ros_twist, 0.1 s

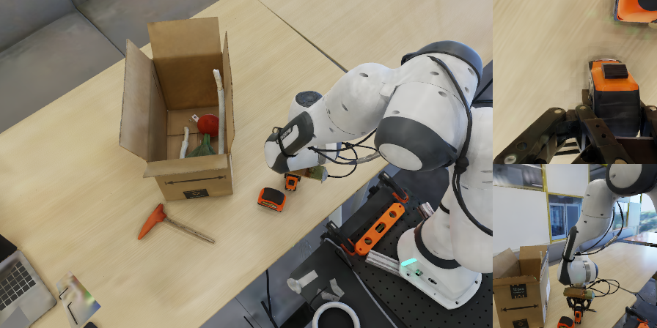R 410 98 31, -8 12 -99, 81 58 1, 35. Camera 58 554 1228, 35 -28 -89, -64 -77 -1

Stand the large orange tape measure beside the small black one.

twist: {linear: {x: 0.000, y: 0.005, z: 0.000}, angular: {x: 0.00, y: 0.00, z: 0.00}}
gripper: {position: 0.000}
